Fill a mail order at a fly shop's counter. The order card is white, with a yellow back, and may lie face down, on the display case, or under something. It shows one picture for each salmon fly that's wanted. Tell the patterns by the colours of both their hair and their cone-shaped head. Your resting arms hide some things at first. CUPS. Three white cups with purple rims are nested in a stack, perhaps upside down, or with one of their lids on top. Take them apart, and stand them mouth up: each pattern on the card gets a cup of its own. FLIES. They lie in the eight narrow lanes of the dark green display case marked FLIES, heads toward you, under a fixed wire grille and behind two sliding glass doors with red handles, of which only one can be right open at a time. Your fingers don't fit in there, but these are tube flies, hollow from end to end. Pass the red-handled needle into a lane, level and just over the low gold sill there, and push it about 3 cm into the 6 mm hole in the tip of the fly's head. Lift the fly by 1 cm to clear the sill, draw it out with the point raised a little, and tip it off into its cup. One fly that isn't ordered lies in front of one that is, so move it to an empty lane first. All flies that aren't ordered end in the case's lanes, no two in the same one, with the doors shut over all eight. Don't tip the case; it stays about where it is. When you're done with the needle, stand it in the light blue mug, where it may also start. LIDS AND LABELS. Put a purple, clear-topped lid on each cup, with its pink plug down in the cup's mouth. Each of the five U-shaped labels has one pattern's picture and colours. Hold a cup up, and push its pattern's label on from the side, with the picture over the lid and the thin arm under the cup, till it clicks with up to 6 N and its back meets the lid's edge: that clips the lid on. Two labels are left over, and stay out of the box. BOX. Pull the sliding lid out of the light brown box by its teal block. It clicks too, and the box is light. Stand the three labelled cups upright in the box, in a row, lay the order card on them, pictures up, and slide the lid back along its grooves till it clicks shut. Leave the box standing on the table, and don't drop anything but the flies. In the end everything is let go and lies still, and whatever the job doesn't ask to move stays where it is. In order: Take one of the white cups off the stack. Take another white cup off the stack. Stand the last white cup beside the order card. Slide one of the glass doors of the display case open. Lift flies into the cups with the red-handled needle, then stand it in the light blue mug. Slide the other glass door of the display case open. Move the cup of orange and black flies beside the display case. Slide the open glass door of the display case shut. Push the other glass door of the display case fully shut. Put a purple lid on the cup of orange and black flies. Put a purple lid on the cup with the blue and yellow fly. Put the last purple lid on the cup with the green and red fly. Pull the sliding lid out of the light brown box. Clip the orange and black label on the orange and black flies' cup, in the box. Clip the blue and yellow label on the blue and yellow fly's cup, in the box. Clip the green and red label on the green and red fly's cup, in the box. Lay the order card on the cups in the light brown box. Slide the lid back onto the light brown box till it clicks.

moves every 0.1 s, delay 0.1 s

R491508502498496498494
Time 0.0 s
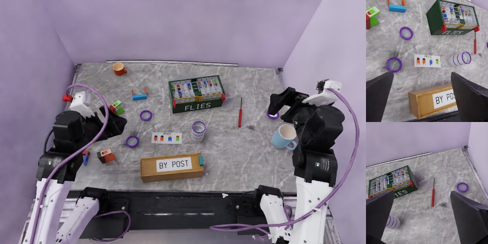C560 R585642357511517598596523485088 L446672347523542588590457496087

R482516504497491497494
R468529507494484494495
R460538508493479490500
R452541509493475488500
R449541511494473487500
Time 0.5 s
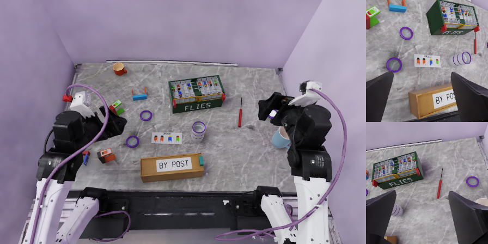C560 R573655359493527596598518502082 L446672347523542588590457496087

R448540513495472487500
R447540514496471487500
R446540513497470487500
R444538513497469488500
R443537513497469489500
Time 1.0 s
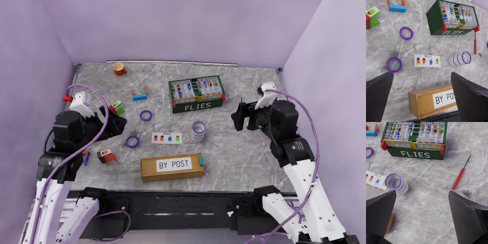C560 R553676363466544583594507534082 L446672347523542588590457496087

R443537513497468489500
R443537512498468490500
R443537511498468491500
R448531510499470493500
R452524509500473494500
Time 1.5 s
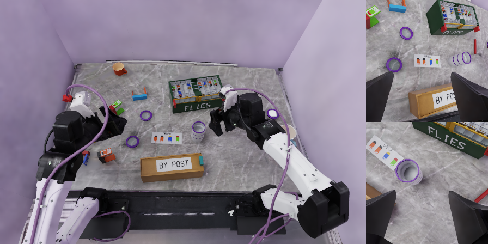C560 R535695366450561561578502562082 L446672347523542588590457496087

R459510510503477497500
R461499512505479499500
R468494511505483501500
R472494509505485501500
R479491506505489502500
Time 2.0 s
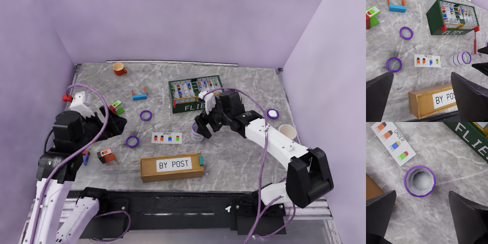C560 R523707368442569544562502579082 L446672347523542588590457496087

R484488504505492503500
R488485504505494503500
R489483505505495504500
R489484504505495504500
R489485504505496503500
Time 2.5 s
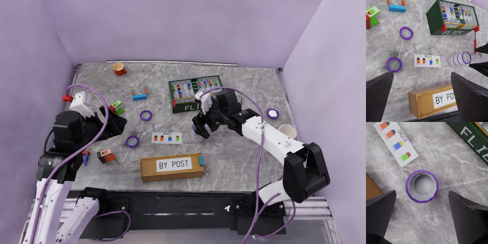C560 R521707368441569542559501581082 L446672347523542588590457496087

R491487503504496503500
R493491502503497502500
R497495501
hold
hold
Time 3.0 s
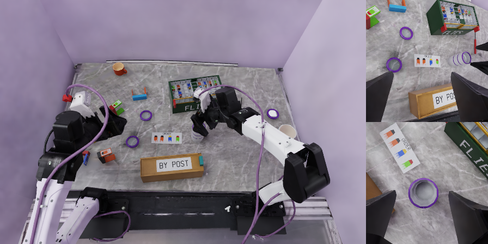C560 R519704369437566542556499583082 L446672347523542588590457496087

hold
R501510500
R501519499
R501521499
R503529496498501499500
R503530495
R503529495
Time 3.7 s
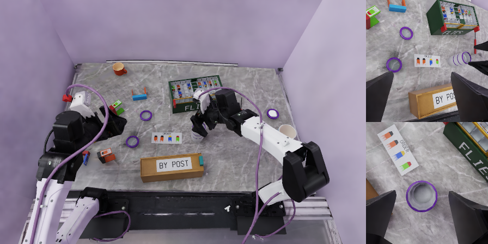C560 R518707370437564544555498583082 L446672347523542588590457496087

R503524496
R503521496
R503520495
R504522494
R504524494497501498500
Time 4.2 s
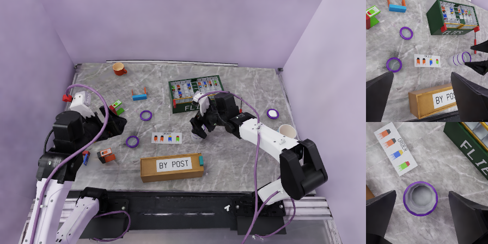C560 R518710371436563544555498583082 L446672347523542588590457496087

R504525494497501498500
R504522494497501498500
R504518494497501498500
R505515494497501498500
R505514494497501498500
